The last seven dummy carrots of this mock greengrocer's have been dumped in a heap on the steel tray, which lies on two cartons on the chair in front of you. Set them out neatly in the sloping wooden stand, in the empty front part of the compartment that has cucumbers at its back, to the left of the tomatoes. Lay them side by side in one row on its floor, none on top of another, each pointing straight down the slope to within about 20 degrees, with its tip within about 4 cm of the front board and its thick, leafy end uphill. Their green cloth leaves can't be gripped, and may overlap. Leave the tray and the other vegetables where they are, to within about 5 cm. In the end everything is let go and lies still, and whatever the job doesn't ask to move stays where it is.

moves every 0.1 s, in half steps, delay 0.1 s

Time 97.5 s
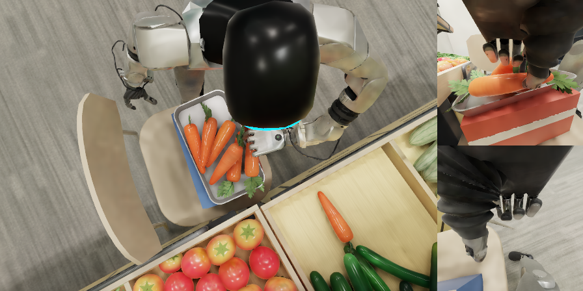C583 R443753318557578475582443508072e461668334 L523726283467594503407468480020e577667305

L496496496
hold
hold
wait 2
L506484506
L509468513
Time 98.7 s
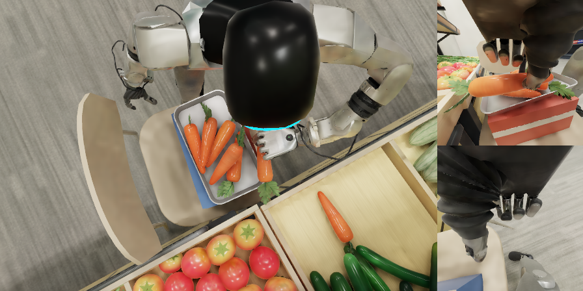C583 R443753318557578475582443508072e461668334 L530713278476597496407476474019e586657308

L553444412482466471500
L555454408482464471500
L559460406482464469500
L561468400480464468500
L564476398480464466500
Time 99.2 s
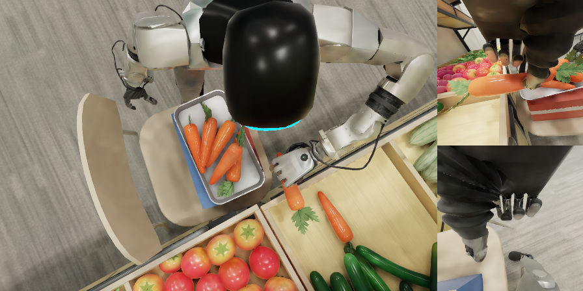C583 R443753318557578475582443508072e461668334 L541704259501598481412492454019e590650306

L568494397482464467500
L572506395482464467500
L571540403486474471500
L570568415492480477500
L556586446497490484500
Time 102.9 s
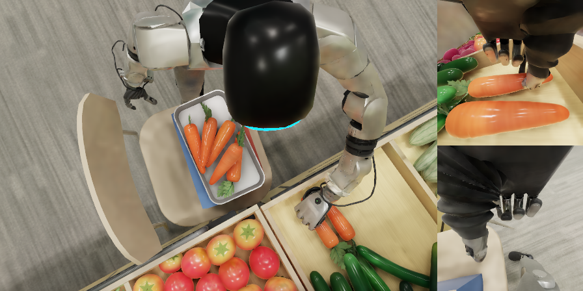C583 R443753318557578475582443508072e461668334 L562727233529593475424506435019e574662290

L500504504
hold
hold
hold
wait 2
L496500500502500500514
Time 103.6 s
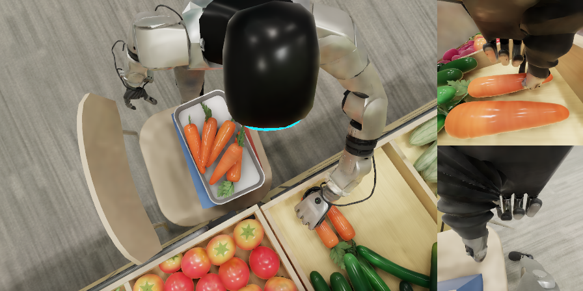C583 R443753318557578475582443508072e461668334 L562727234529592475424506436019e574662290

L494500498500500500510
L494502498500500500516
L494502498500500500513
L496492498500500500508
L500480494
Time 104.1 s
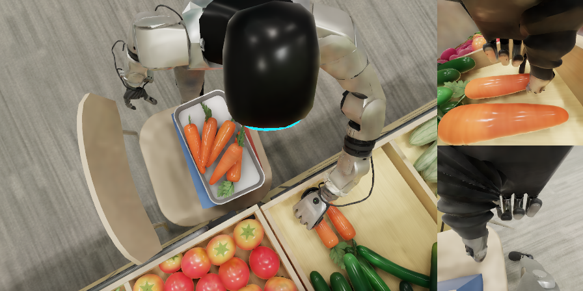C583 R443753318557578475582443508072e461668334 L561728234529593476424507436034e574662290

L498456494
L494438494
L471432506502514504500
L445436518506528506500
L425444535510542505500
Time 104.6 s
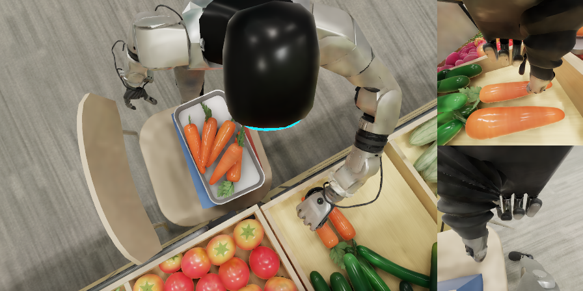C583 R443753318557578475582443508072e461668334 L561720235530592476421510440034e579658292

L415446542512550503500
L408452547514556501526
L410458554516556501526
L412466556518556499515
L414468558518556499500
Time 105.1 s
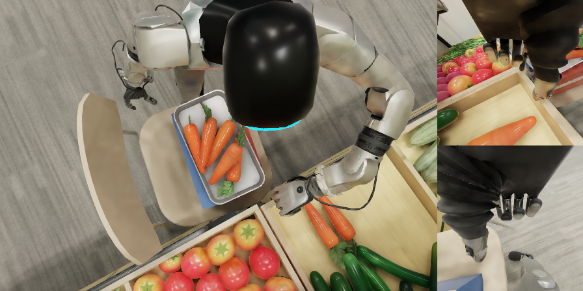C583 R443753318557578475582443508072e461668334 L543710244522595476404515475058e581653290

L412472558518558499500
L413476560518558501500
L413482560518558499500
L415486560518556499500
L420496558520556497500
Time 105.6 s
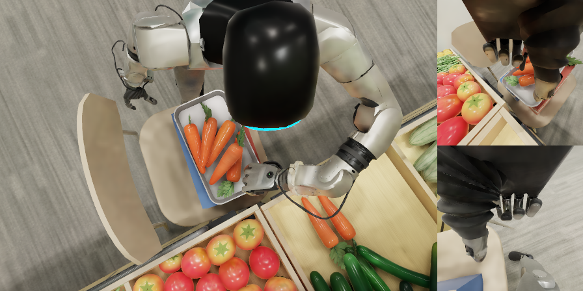C583 R443753318557578475582443508072e461668334 L524705256513597480403517520059e573652281

L424504555518556497500
L430522549518556495500
L437536545516556495500
L460548529512540495500
L479550514506524496500
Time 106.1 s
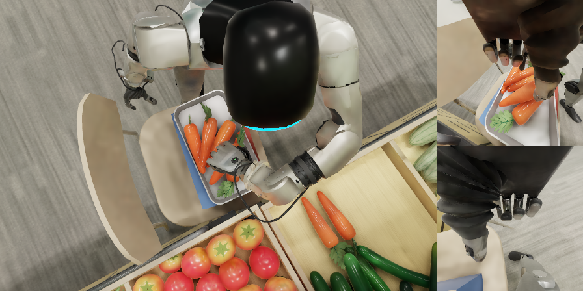C583 R443753318557578475582443508072e461668334 L507708268508599489422513561059e555653272

L494532500502508498500
L496512496
L496498496
L494494496
L492494495
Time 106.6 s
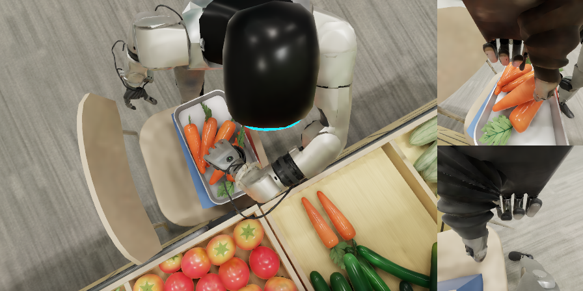C583 R443753318557578475582443508072e461668334 L506714269510599491426513566059e548654272

L492494497
L494496498
L494496500
L494496500
L496498500
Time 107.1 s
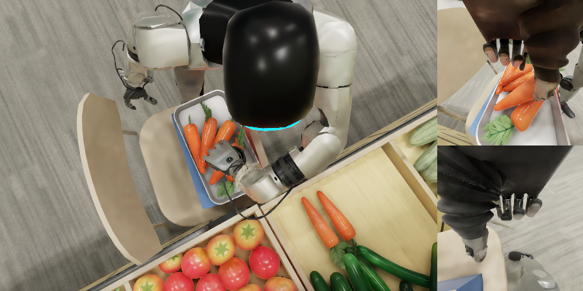C583 R443753318557578475582443508072e461668334 L506714269509599491426513566059e548654271

hold
hold
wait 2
L502508504498500500496
L504514506
L503512508
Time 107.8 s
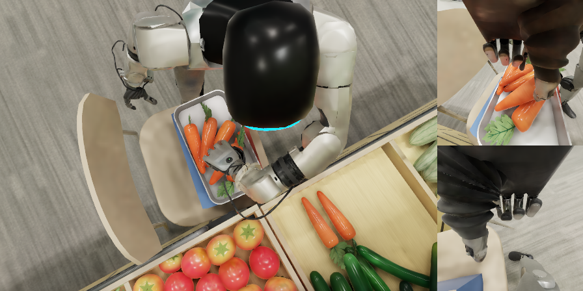C583 R443753318557578475582443508072e461668334 L505714269508599490426513566059e548654271

L504514506
L506520506498504500500e498494496
L506518504e496490494
L504518506
L505522508
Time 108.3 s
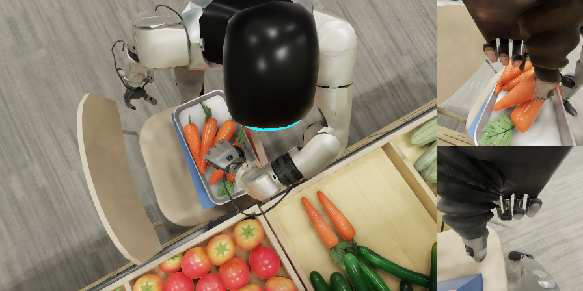C583 R443753318557578475582443508072e461668334 L506717270508599488427514567059e548653271

L506518502
L506520502
L506522500
L506520500e490494497
L508520499e488494497
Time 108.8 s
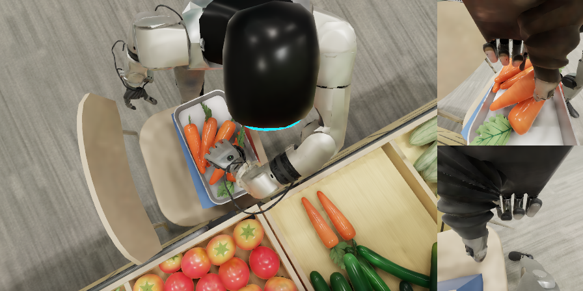C583 R443753318557578475582443508072e461668334 L506720270507599489427513567059e546655272

L506522502
L506520502
L506520500
L508522501
L510520499
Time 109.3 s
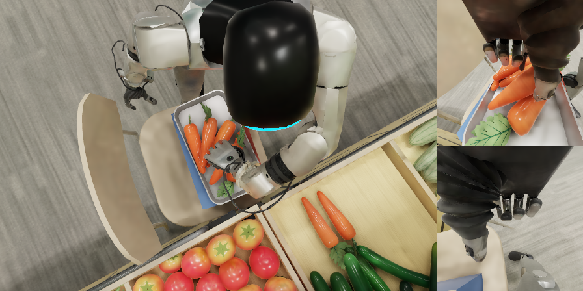C583 R443753318557578475582443508072e461668334 L506723270506599490427512567059e544655272

L510516497
L508516499
L508514499498500498465
L510510501498500498465
L508506501498502498484
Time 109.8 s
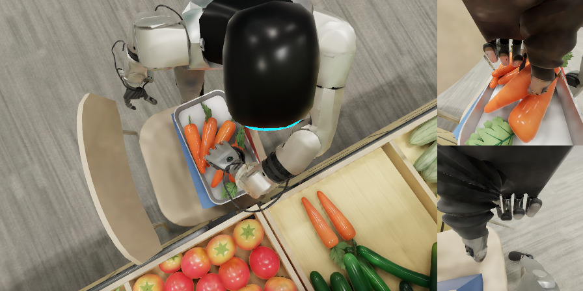C583 R443753318557578475582443508072e461668334 L506726270506599489426512567038e542656273

L508506503500502498489e496494498
L506506502500502498489
L506504502502498498489
L504502500
hold
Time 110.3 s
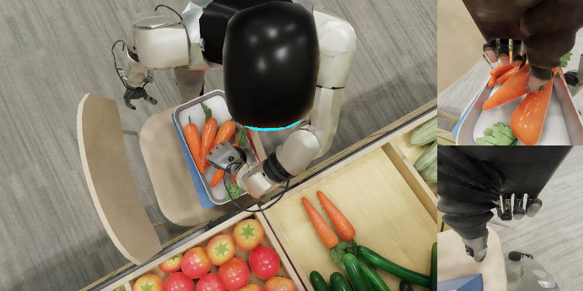C583 R443753318557578475582443508072e461668334 L506726270506599489427512567036e541656273

hold
hold
hold
hold
L500484500
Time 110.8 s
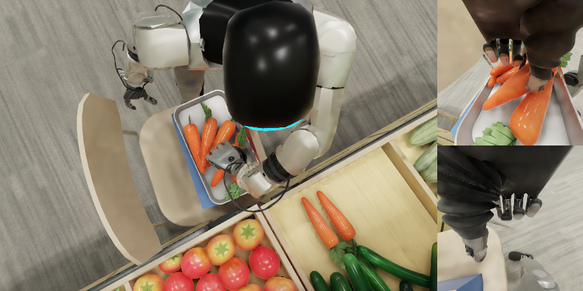C583 R443753318557578475582443508072e461668334 L506726270507599490427512567036e542655273

L500466504
L506446504503494514490
L509436509510486531490
L518438503512474549490
L514442501513468563490
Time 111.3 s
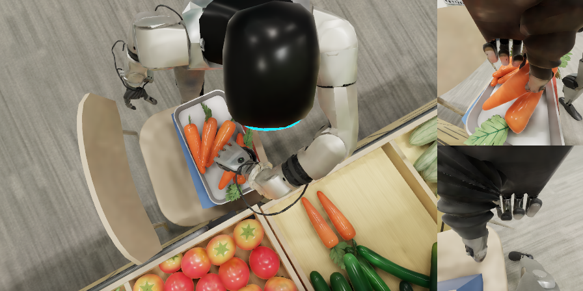C583 R443753318557578475582443508072e461668334 L512719269502600491421507561036e553651271

L516448499513462569490
L517448493509460569490
L521450487507456567490
L525452484505454565490
L530456480505450563490
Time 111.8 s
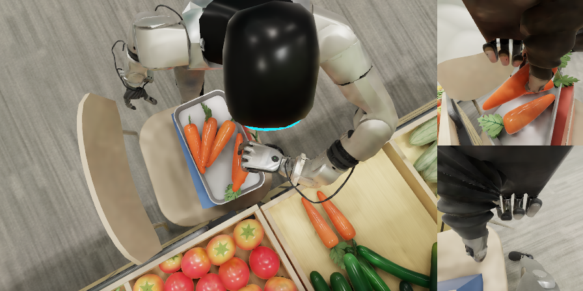C583 R443753318557578475582443508072e461668334 L519711269460592496413464533036e572653280

L536460475506446559490
L540464473506442555490
L544466473506440553490
L548468473506438551490
L550468474506438549490
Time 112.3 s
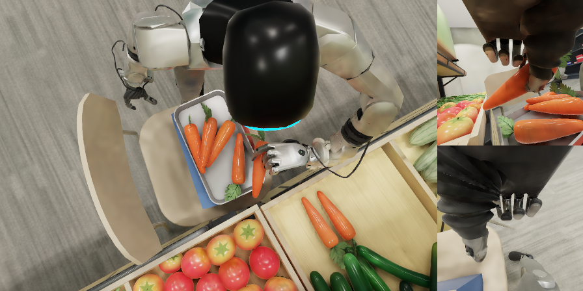C583 R443753318557578475582443508072e461668334 L527705267432570480429429495036e578659292

L552470476507436547490
L552470476509436545490
L554468472507438541490
L556470472507438539490
L556472478511436539490
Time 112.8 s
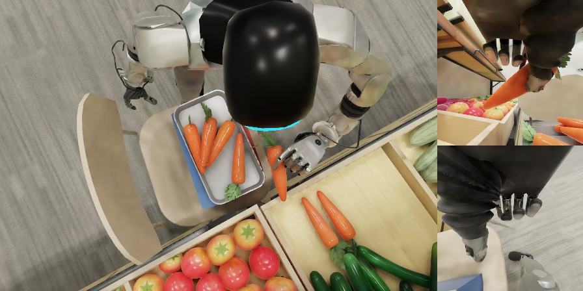C583 R443753318557578475582443508072e461668334 L537701264429551451466414461035e578666308

L554474480513434541490
L555476482515436539490
L555478482517436539490e483508569
L555480484521436538490e479506573
L555478482521436538490
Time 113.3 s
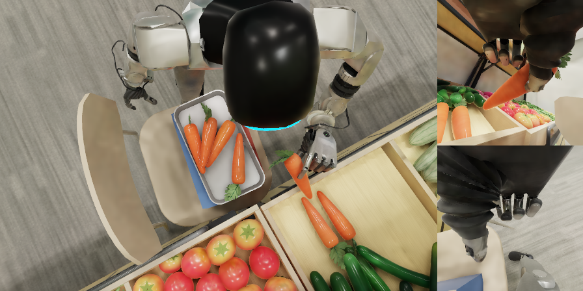C583 R443753318557578475582443508072e461668334 L548698260446541427515419443035e576668321

L560476480522438534490
L559480484523438536490
L559482486525440536490
L557484488525440538490
L559484488527442538490e458510529
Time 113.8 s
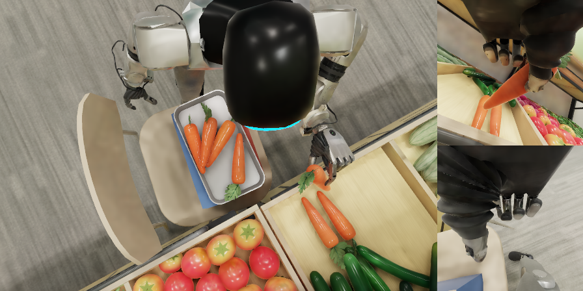C583 R443753318557578475582443508072e461668334 L560696256472545415562441448035e570670332

L559486490529444538490
L563486491531446538490
L565488491531448540490
L565492493533450545490
L566496497533450545490
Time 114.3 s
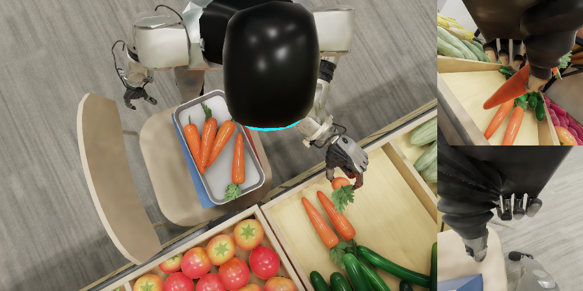C583 R443753318557578475582443508072e461668334 L572694252490559420593476471035e561674330

L570500501535454549490
L572506503534456551490
L574512505534458555490
L576524504524464554490
L551518514523474538490
